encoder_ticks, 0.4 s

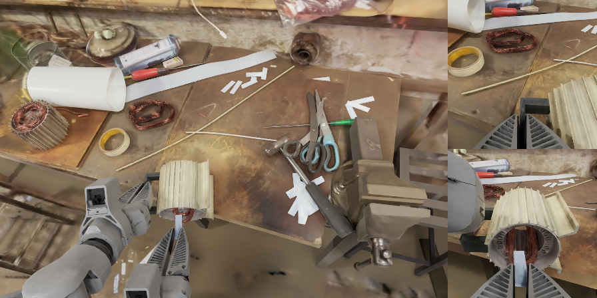R joints -67 5 -25 -93 19 -49 -30, 465 2 74, 85 8 -52, 10 -100 0, 14. L joints 36 -9 13 -50 -28 47 36, 570 102 78, 72 11 -68, 14 -99 0, 7. Base. Camera 341 -201 687, 48 17 -86, 9 -99 -14
1281,2110,1767,994,2260,1493,1707,14,2462,1945,2199,1477,1732,2577,2460,7,0,0,2048

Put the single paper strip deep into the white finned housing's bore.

1365,2133,1776,1137,2259,1549,1727,0,2462,1945,2199,1477,1732,2577,2460,0,0,0,2048
